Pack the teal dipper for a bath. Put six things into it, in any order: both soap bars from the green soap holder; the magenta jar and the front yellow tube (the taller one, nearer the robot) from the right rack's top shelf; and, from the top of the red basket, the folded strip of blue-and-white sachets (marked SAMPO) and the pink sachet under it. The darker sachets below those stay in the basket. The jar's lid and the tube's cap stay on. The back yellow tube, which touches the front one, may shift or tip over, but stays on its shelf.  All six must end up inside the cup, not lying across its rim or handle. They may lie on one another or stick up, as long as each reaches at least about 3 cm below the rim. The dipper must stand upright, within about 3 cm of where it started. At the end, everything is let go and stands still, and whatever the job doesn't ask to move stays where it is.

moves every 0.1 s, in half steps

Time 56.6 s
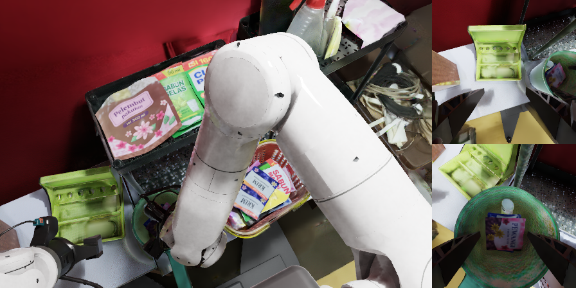C567 R463706283465591524557500582089e508577301 L419685269494594534599500517090e405548224

R514462490
R530432487
R542412487498498499500
R567418514496494494500
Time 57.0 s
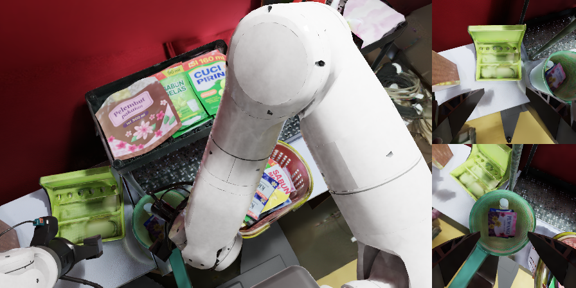C567 R470692281466591523556500583089e516566302 L419685269494594534599500517090e405548224

R584434539492492491500
R593446557493494489500
R590454558495494490500
R567466546496496492500
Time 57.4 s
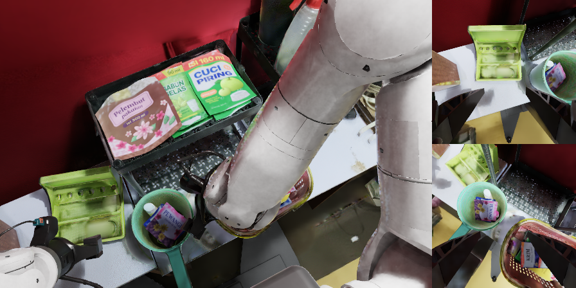C567 R488682290472595516550500586089e534551302 L419685269494594534599500517090e405548224

R546476533
R520488517
R507498504
hold
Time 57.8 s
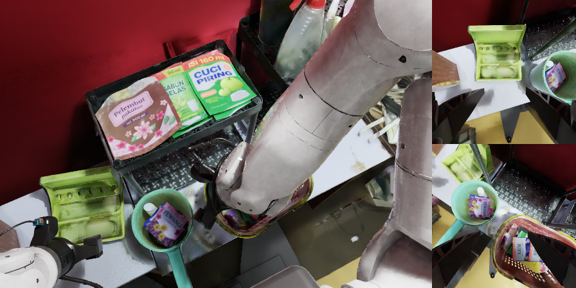C567 R492680294473595516550500586089e540547300 L419685269494594534599500517090e405548224

hold
hold
hold
hold
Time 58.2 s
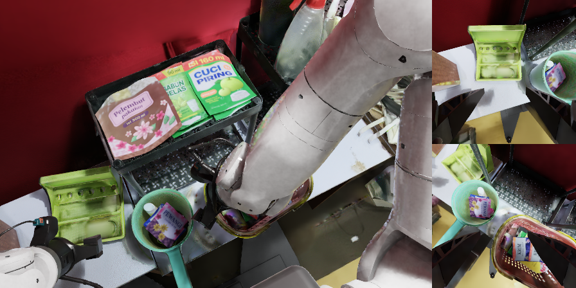C567 R492680294473595516550500586089e540547300 L419685269494594534599500517090e405548224

hold
hold
hold
hold
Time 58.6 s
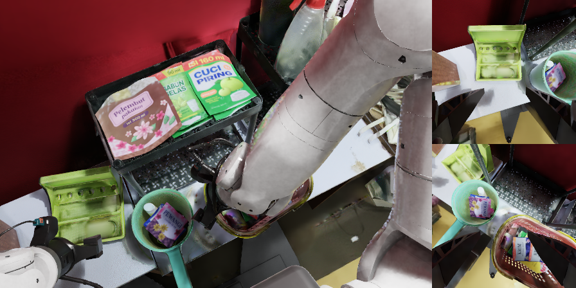C567 R492680293473595516550500586089e540547300 L419685269494594534599500517090e405548224

hold
hold
hold
hold
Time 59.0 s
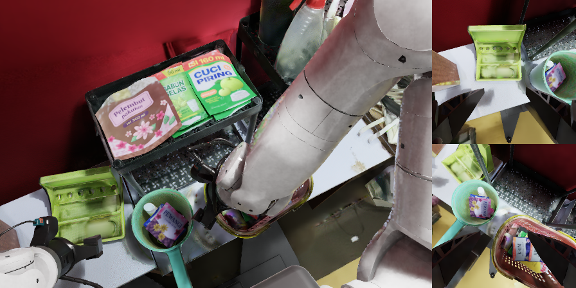C567 R492680293473595516550500586089e540547300 L419685269494594534599500517090e405548224

done
